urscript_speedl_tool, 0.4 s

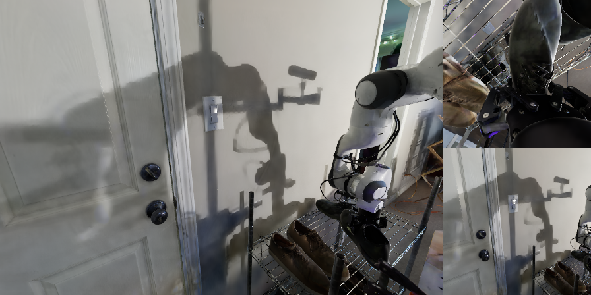R 636 619 661, 2 100 2, 99 -2 -14, 84. Camera 476, -1 27 96, 100 4 0

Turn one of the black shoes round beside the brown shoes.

speedl(in_tool([0.016, -0.054, -0.145, 0.01, -0.01, 0.01]), a=5)
rq_move(129)
